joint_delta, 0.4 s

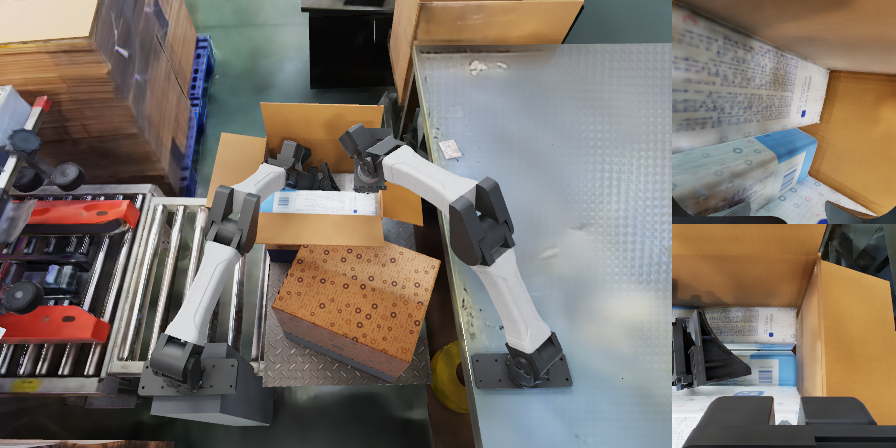R joints 37 142 122 -46 18 36, 452 -48 333, 49 -3 -87, -5 -100 0, 0. L joints -19 174 139 -28 43 -41, 498 36 202, 10 -75 -65, 15 -63 76, 71. Camera -122 46 1212, 48 -1 -88, -2 -100 0

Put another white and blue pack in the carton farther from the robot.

L486491455484426435503
